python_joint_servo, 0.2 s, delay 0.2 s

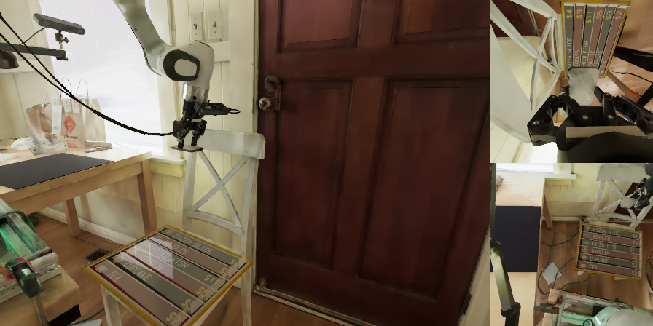R joints -25 25 19 -118 8 138 -105, 567 -19 129, -7 25 -97, -100 -5 6, 63. Camera -20 -708 325, 77 57 -29, 59 -81 -1
arm.servo_j([-0.429, 0.443, 0.328, -2.066, 0.137, 2.402, -1.825])
arm.gripper.move(0.063)

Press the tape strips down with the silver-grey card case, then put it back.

arm.servo_j([-0.412, 0.252, 0.356, -2.127, 0.180, 2.286, -1.762])
arm.gripper.move(0.023)
